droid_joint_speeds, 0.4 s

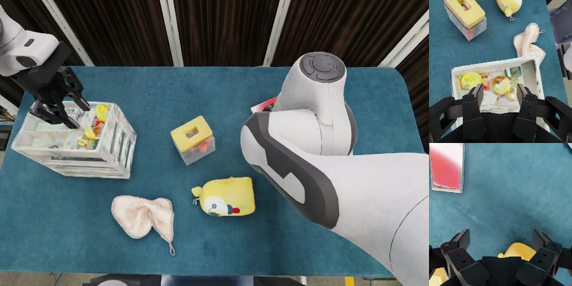R joints 5 -5 4 -146 1 140 19, 444 -179 167, 0 0 -100, -83 -56 0, 85. L joints 13 0 2 -120 -14 100 71, 451 311 270, -26 -32 -91, -96 14 23, 47. Camera 180 -31 841, 35 2 -94, 5 -100 -1

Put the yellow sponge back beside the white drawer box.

[0.00, 0.00, 0.00, 0.00, 0.00, 0.00, 0.00, 0.00, 0.00, 0.00, 0.01, 0.02, 0.00, -0.02, 0.00, 0.44]
